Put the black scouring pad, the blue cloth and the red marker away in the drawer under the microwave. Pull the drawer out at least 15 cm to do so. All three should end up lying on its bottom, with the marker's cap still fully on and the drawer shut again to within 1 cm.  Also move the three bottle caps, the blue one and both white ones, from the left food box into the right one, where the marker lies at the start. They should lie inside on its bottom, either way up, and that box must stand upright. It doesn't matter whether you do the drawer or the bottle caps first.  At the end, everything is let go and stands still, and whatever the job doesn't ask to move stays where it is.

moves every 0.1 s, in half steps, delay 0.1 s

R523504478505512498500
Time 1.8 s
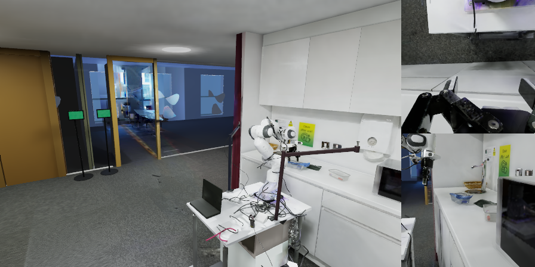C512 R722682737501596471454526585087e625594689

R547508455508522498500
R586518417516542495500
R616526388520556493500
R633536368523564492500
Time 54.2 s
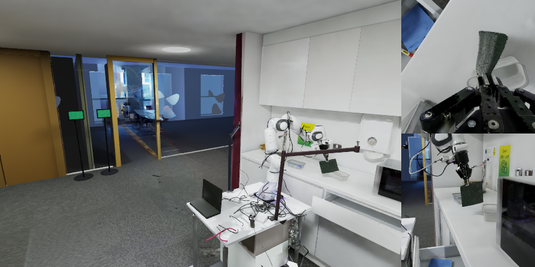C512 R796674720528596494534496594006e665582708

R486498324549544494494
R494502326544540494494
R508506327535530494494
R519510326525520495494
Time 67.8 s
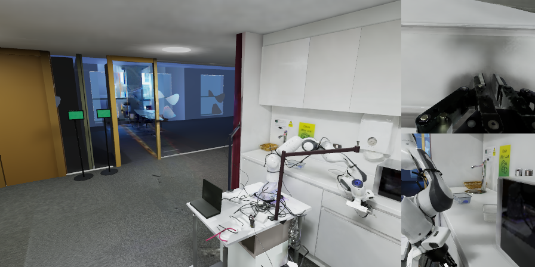C512 R823743633547582532444500583017e722615675

R391386545495496509500
R383352582492494511500
R375332612490494515500
R369324629490496518500
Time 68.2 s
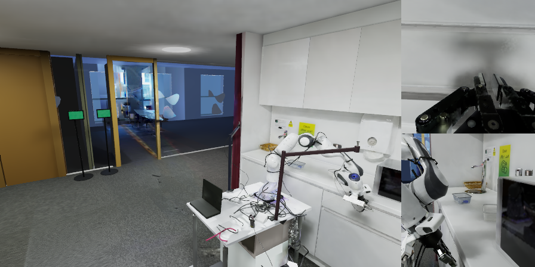C512 R815727639545584530443501582017e713604681

R363334639489496519500
R358348644488498518500
R360372656488498518500
R366392666488498518500
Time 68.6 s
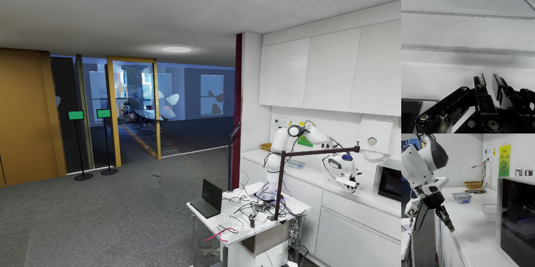C512 R805703659537589526441501581017e694589695

R374422682485498519500
R382444691485498519500
R391468696486498517500
R399484693484498516500
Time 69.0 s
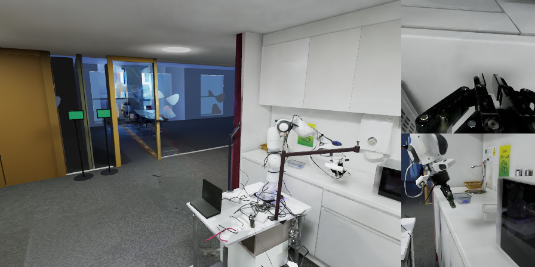C512 R795691689529593522440500580017e674583705

R406496686484498516500
R410500679482500517500
R414502674482500517500
R416500671483500518500
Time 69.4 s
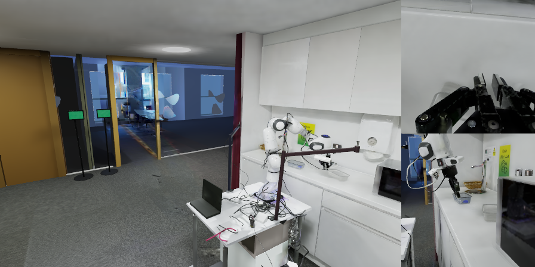C512 R787689722522596518438500579017e664582711

R421500666483498518500
R426498662482498517500
R435494661481500519500
R442494662481500519500
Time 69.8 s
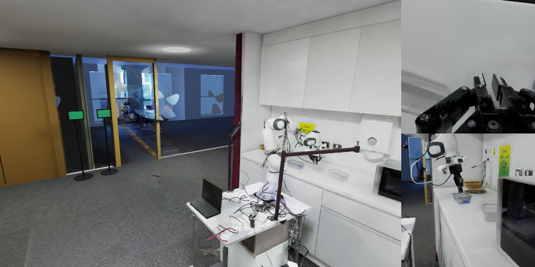C512 R777688753515598513437499578017e662582715

R450496664482500520500
R458500666482498520500
R466512659481498522500
R471522655481500522500
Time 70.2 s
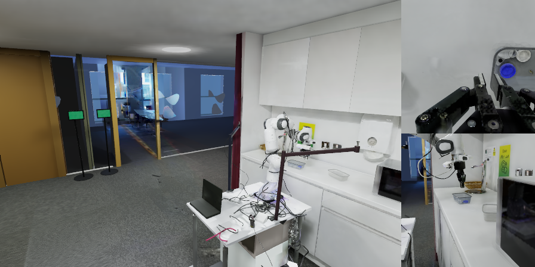C512 R769685783508599507436500577017e668583718

R482554618483500518500
R494582583485502515500
R502602538487502511500
R507610508489502508500
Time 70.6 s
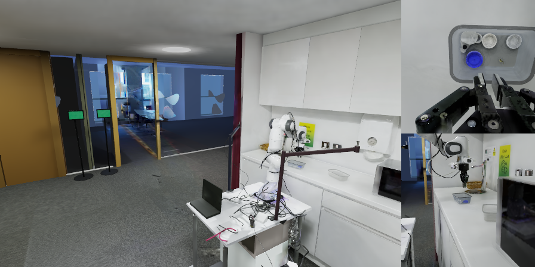C512 R765693803501600503436498577017e683586722

R509600491492500502500
R507588483493500501500
R505570478494498499500
R503556474492498498500
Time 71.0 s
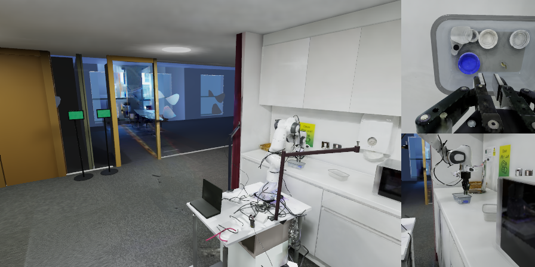C512 R766706805498600504436496577017e694589724

R501538469490498497500
R500524466490500497500
R499514465491500495500
R500510466491500495500
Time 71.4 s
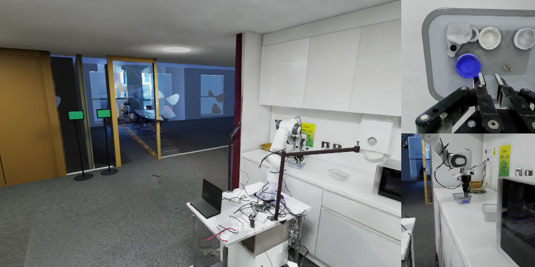C512 R766710806498600504437495577017e697591724

R499510465491498495500
R499510463490498497500
R498508467490498497500
R495504475493500496500
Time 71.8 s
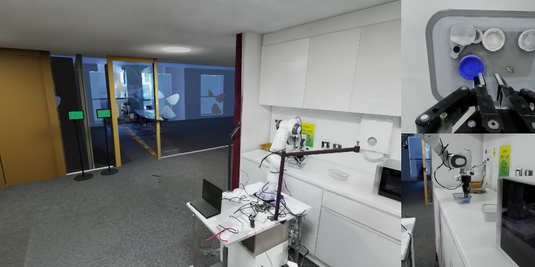C512 R767711803499600501436498577017e697591724

R495498484
R496494491
R497492496
R499494497
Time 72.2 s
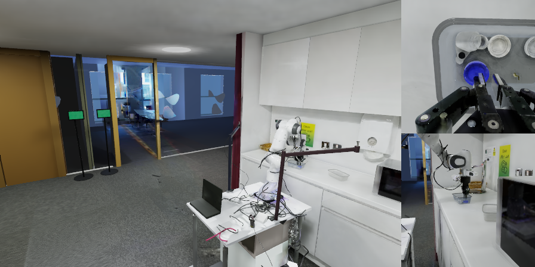C512 R766711802500600500436500577017e696590724

hold
hold
hold
hold
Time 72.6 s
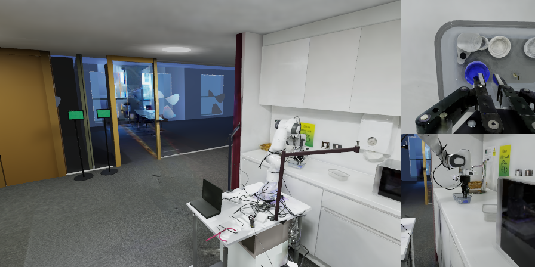C512 R766711801501600499436501577017e695590724

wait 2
R497506505501498503500
R494510506
R494514506
R496516507
R499518506
R501520507
R502522508
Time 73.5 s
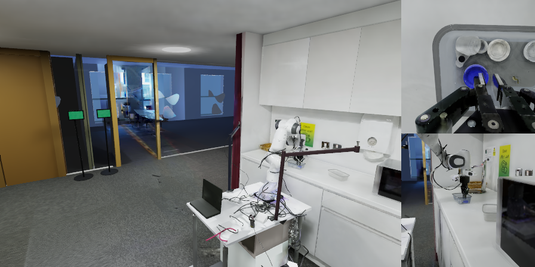C512 R765712801500600499436501577017e695590724

R504524509
R506524510
R506524510
R506520510
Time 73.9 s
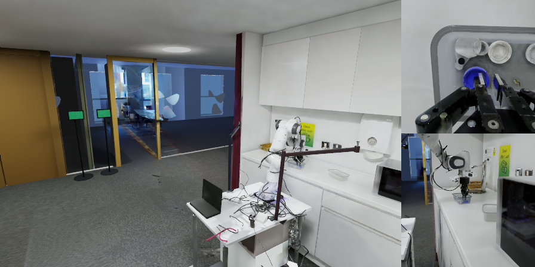C512 R765714801500600499436501576017e696590724

R506516510
R504512509504500502483
R504510509504500502483
R504508509504500502486
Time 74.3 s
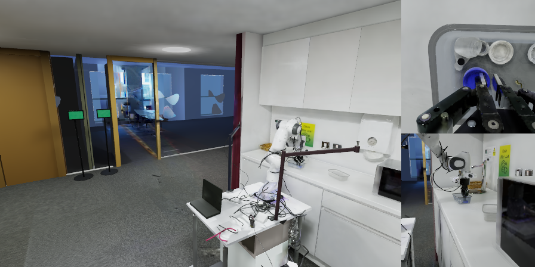C512 R765715801500600499436500576005e697591724

R503504506502498501495
R503504506
R502504505
R502504505
R503504504
R501504503
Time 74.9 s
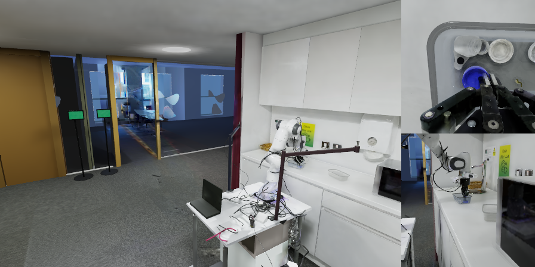C512 R765715802500600500436500577004e697591724

R499504502
R499504502
R498504499
R498504499
R498504499
R498504499
R498504499
R498504499
R496504498
R496504498
R496504498
R496504498
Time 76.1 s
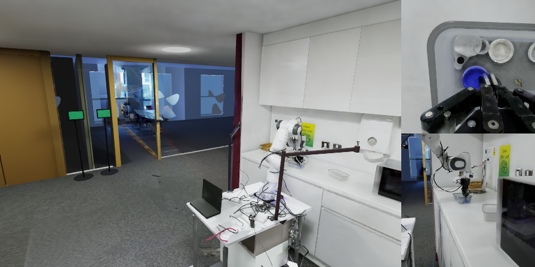C512 R766715802500600500435499576004e697591724

R496504498
R496504498
R494474499
R494444499
R489400499
R486360497
R512350461
R537360424
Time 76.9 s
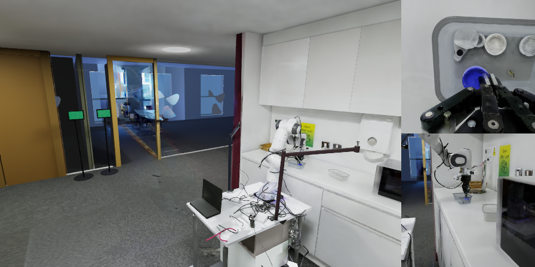C512 R767704803499600501435499576004e694590723

R575400379
R603440349
R617466336
R620478338
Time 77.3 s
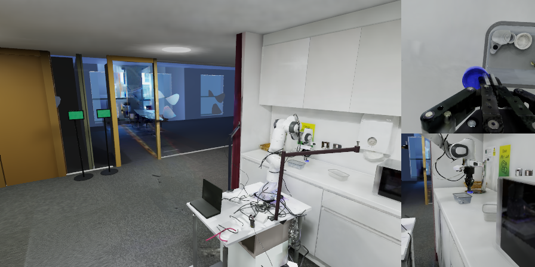C512 R783694784501600499435501576004e691587719

R620480347
R622480355
R627480359
R632478358
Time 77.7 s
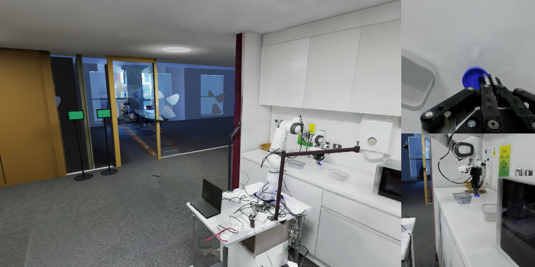C512 R802694759500600500435500576004e698590714

R635478357
R637478356
R631494368
R621510382
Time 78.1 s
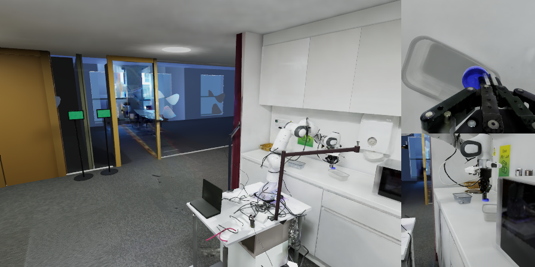C512 R822695735500600500436500576004e710596709

R585544423
R553572461
R526572489
R516562504
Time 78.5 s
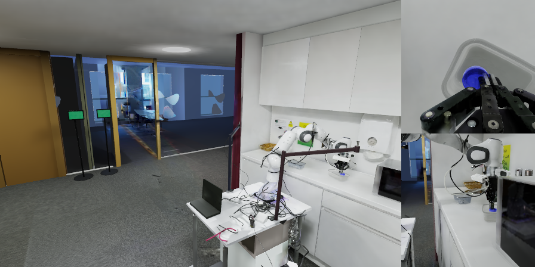C512 R832708725498600500435498576004e720604705

R512534507
R510514503
R508498502
R506500501
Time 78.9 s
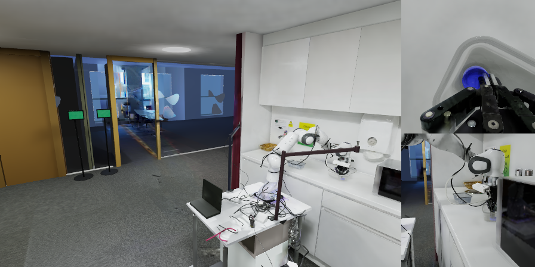C512 R832715726497600501435498576004e724608705

R504498500
R504498500
R504498500499502497514
R504498500499502497514
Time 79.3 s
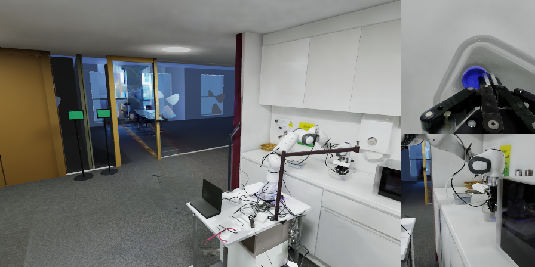C512 R833716726498600500435498576009e724608705

R503498499499502497512
R504494497
R502494496
R502494496
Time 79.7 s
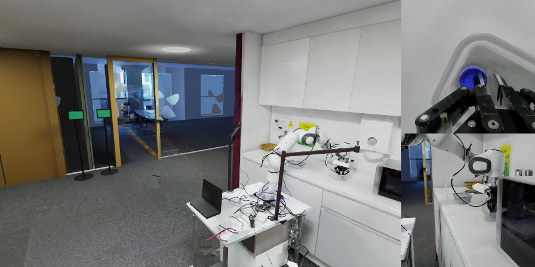C512 R833716726498600500435498576018e724608705

R502494496
R499496497
R498496499
R497496501
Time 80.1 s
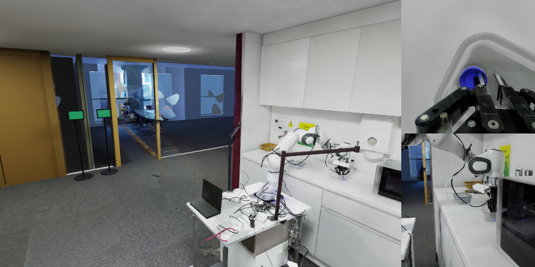C512 R834716725499600500435499576018e724608705

R497496501
R496496500
R496496500
R496496500
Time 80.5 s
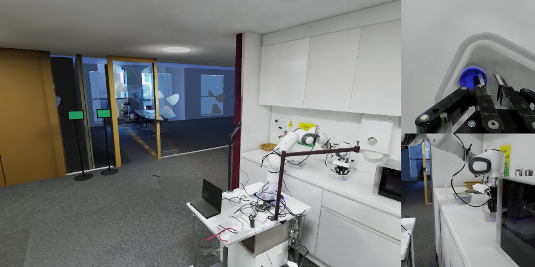C512 R834716725499600500435499576018e723607706

R496496500
R496466500
R496436500
R491390504
R486352508
R449360547502480505500
R413386589505460507500
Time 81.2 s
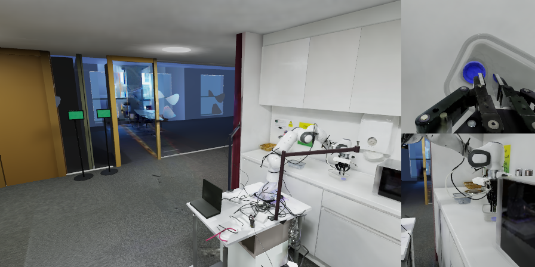C512 R833701725500600498435501576018e719603707

R376430628506440510500
R348464645505430512500
R332482646502424513500
R328486641502422513500
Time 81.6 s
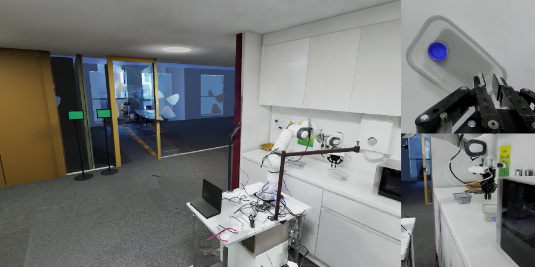C512 R816694747496600499415497552018e709596711

R330484637503422511500
R333480635504422509500
R337480632504424509500
R341480634505424507500
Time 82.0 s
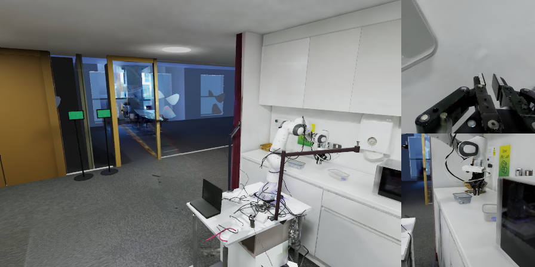C512 R790695772491600497401492512018e698590717

R342480635504422509500
R345480634504422509500
R345480634504422509500
R347478635503422511500
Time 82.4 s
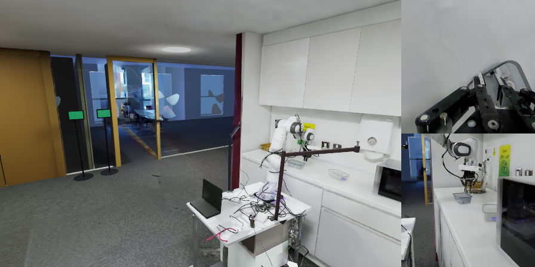C512 R770695791490599494403489478018e692588721

R363496619503430511500
R382514604503438511500
R426542565502458508500
R464566537502474505500
